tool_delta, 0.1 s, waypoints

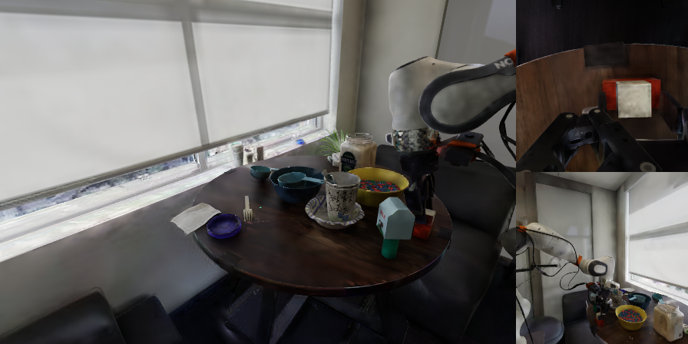R 376 352 516, 20 97 -12, -71 6 -70, 54. Camera 401, -2 39 92, 100 6 0

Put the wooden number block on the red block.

R505499479499500500501
